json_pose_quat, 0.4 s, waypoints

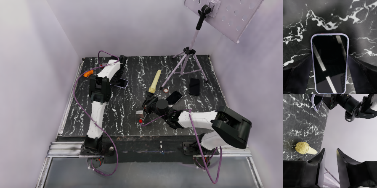R 288 8 152, 68 68 -27, 16 22 96, 25. L 497 249 21, 19 53 -83, 94 -35 -1, 75. Camera -122 23 851, 51 2 -86, 0 -100 -2
{"right": {"position": [0.288, 0.008, 0.152], "rotation": [0.246, 0.289, 0.741, 0.553], "gripper": 0.025}, "left": {"position": [0.497, 0.249, 0.021], "rotation": [0.172, -0.786, -0.545, -0.238], "gripper": 0.075}}

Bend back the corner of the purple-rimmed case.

{"right": {"position": [0.288, 0.008, 0.151], "rotation": [0.245, 0.287, 0.742, 0.554], "gripper": 0.024}, "left": {"position": [0.470, 0.220, 0.073], "rotation": [0.114, -0.862, -0.417, -0.264], "gripper": 0.034}}
